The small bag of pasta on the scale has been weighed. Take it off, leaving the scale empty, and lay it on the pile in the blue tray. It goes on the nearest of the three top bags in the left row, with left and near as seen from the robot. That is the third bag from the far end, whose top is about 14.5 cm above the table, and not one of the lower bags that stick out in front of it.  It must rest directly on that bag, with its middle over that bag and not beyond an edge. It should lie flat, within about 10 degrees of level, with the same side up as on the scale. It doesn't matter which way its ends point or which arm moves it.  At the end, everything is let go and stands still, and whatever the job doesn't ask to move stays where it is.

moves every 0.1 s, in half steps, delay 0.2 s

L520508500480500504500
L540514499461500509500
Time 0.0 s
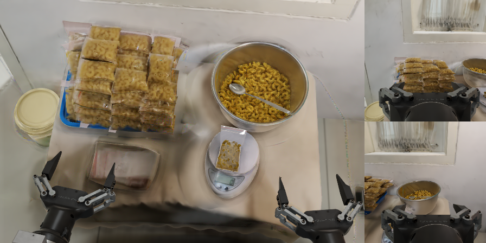C564 R556709328491529595600503508102e560684165 L456709336521527594598499478102e427686177

L587502507463502509494e498558589
L619506510467502509494e312528717
L645522505468506507490
L650550495459506516493e350504830
L667578485458506520491e458518803
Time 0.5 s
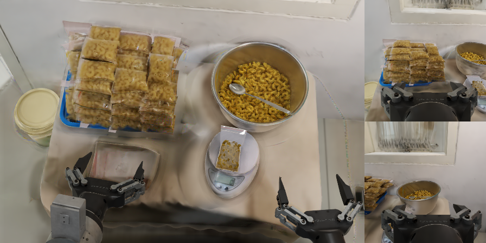C564 R556709328491529595600503508102e560684165 L471712338519551584598496480097e421695196

L670586487462506525494e542526757
L668580493476508522492e591526689
L657558508491508511494e607522617
L611552510496504504493
L580548515
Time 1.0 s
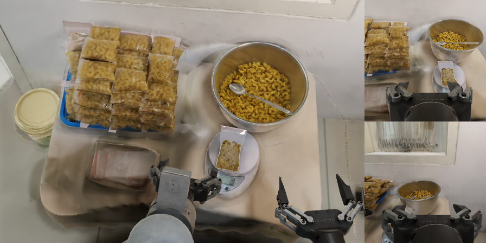C564 R556709328491529595600503508102e560684165 L511727337516571569598499478083e419700245

L545538514e522492546
L525528512e499484552
L505512512
L500506504
hold
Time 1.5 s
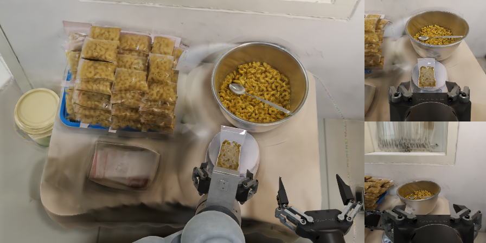C564 R556709328491529595600503508102e560684165 L522735340516571568597499478079e428700256

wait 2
L499510512
L502520522
L503534538502498500495e495484541
L506542546502498500495e496480551
L504542544500500504495
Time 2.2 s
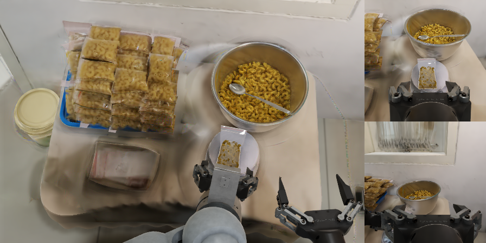C564 R556709328491529595600503508102e560684165 L523738343516571569598499478079e429699258

L505538536
L508524521500500500488
L503514514500500500489e494486527
L503506506500500500460e490484529
L499500508502500502463
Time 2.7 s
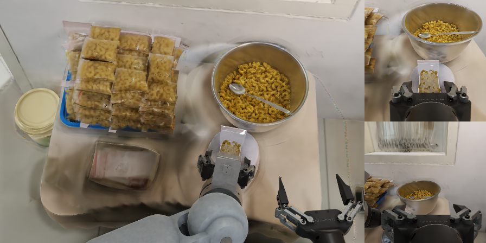C564 R556709328491529595600503508102e560684165 L524746351515571569598500479068e429697266

L500502502500500500474
L500502500500500500489
L500502500500500500489
L500502500500500500489
L495490484
L487478471
L461448465500510500490
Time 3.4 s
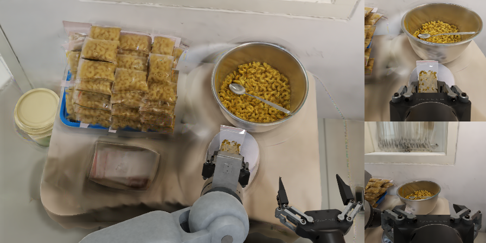C564 R556709328491529595600503508102e560684165 L524746352515571569598500479040e427694269

L439422471500520498490
L413406510502536498490
L409402536502552498490e320362536
L388406570506556499490e324326535
L390412578506556499490
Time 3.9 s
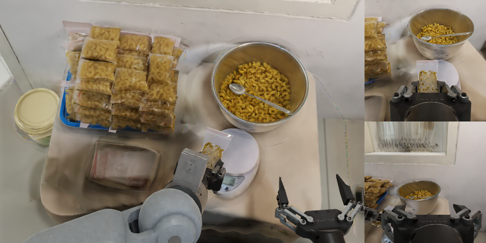C564 R556709328491529595600503508102e560684165 L511734347529572563591499459040e406684268

L386432578502556502490
L379438587502558504490e430360506
L372446593502560504490e460382520
L358450603502564504490e487406537
L353460605500562504490e515436555
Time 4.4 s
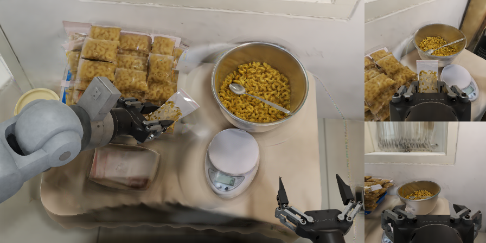C564 R556709328491529595600503508102e560684165 L489717362557570543561498421040e379651273

L350468603501562506490e543456579
L364486594501548506490e557476583
L379500587500532504490e567490580
L421524561500510502490
L457540536
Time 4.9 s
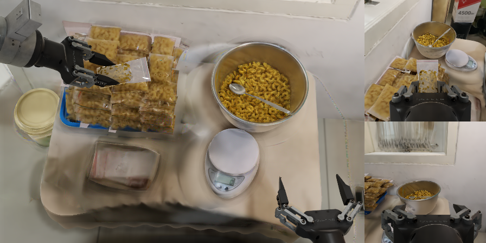C564 R556709328491529595600503508102e560684165 L463710381570570513518500402040e383639285

L483538512
L494532503
L502516498
L504508496
L504504498
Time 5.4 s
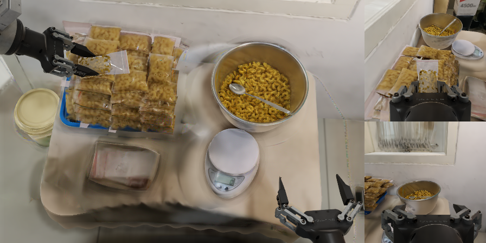C564 R556709328491529595600503508102e560684165 L455716388570570512516500401040e390641291

L504502498
L502502498
L502502498
L502502498
L502502500
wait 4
L500500500500500500514
L500498500500500500513
L498496500500500500518
L498496500500500500510
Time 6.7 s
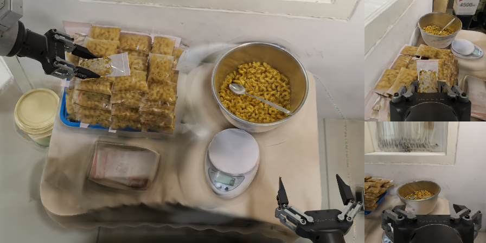C564 R556709328491529595600503508102e560684165 L455717387570570511516500401046e390641291

L486478497500500500516
L476462496500500500512
L458434498500500500514
L453418494500500500508
L456422498502500500505
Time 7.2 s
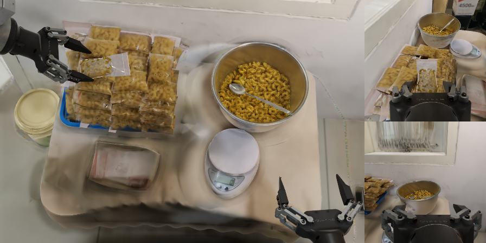C564 R556709328491529595600503508102e560684165 L451713386570571511516499401069e389639290

L466438497
L484468499
L494484501
L500494500
L500494500
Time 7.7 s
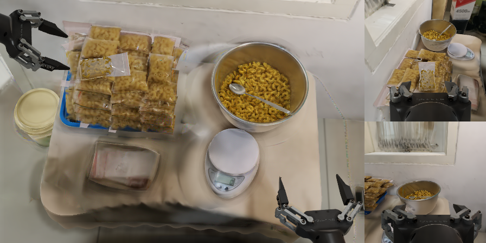C564 R556709328491529595600503508102e560684165 L443700385570571511516500401075e384634288

L500496500
L500496500
L500496500
hold
hold
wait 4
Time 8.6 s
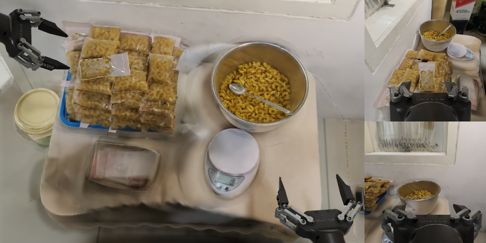C564 R556709328491529595600503508102e560684165 L443700385570571511516500401075e384634288

hold
hold
hold
hold
hold
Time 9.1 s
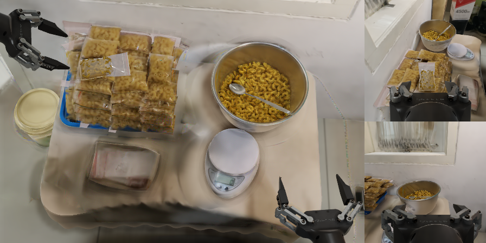C564 R556709328491529595600503508102e560684165 L443700385570571511516500401075e384634288

hold
hold
hold
hold
hold
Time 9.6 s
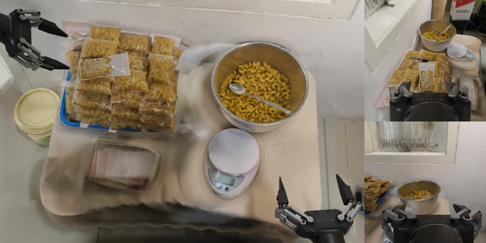C564 R556709328491529595600503508102e560684165 L443700385570571511516500401075e384634288

done
